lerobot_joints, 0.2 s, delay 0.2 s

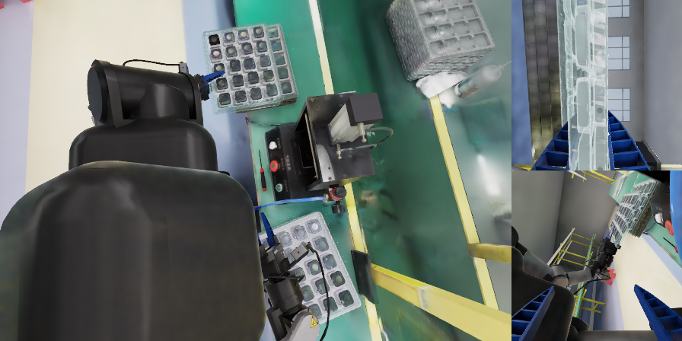R joints -11 -48 45 -96 41 -65 41, 144 1 216, -22 98 0, 33 7 -94, 102. L joints 35 15 20 -51 4 -72 -26, 83 525 98, 92 39 -2, 2 0 100, 28. Camera 142 3 923, 2 19 -98, 99 -12 0
{"right_j1.pos": -11.0, "right_j2.pos": -48.1, "right_j3.pos": 44.8, "right_j4.pos": -96.4, "right_j5.pos": 41.2, "right_j6.pos": -65.4, "right_j7.pos": 40.8, "right_grip.pos": 100, "left_j1.pos": 35.3, "left_j2.pos": 15.4, "left_j3.pos": 20.1, "left_j4.pos": -50.8, "left_j5.pos": 4.3, "left_j6.pos": -71.6, "left_j7.pos": -25.5, "left_grip.pos": 28}

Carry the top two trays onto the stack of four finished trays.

{"right_j1.pos": -11.0, "right_j2.pos": -48.2, "right_j3.pos": 44.9, "right_j4.pos": -96.8, "right_j5.pos": 41.3, "right_j6.pos": -65.2, "right_j7.pos": 41.1, "right_grip.pos": 100, "left_j1.pos": 35.2, "left_j2.pos": 15.7, "left_j3.pos": 20.1, "left_j4.pos": -51.2, "left_j5.pos": 5.3, "left_j6.pos": -72.4, "left_j7.pos": -25.5, "left_grip.pos": 0}
